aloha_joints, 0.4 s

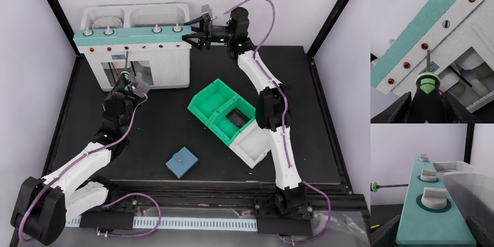R joints 20 146 137 14 -68 6, 539 52 311, 4 100 3, 100 -4 -1, 57. L joints -22 57 26 28 -29 46, 342 251 265, 99 12 -6, 4 -68 -74, 31. Camera -176 22 955, 47 3 -88, 4 -100 -1
[-0.380, 0.997, 0.445, 0.491, -0.509, 0.802, 0.35, 0.346, 2.556, 2.395, 0.249, -1.193, 0.097, 0.66]

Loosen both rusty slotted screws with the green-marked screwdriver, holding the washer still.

[-0.402, 1.016, 0.426, 0.576, -0.565, 1.318, 0.22, 0.342, 2.556, 2.395, 0.248, -1.188, 0.103, 0.59]
